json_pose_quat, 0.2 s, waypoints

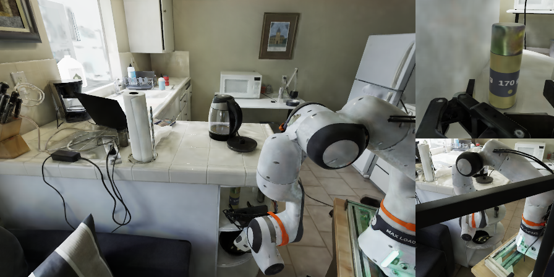R 525 -42 352, 64 -75 -12, -76 -65 0, 86. Camera 294 680 1045, 45 -79 -42, -87 -50 1
{"arm": {"position": [0.525, -0.042, 0.352], "rotation": [0.277, 0.679, -0.315, 0.603], "gripper": 0.086}}

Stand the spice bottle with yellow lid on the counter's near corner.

{"arm": {"position": [0.529, -0.049, 0.350], "rotation": [0.279, 0.680, -0.313, 0.602], "gripper": 0.078}}
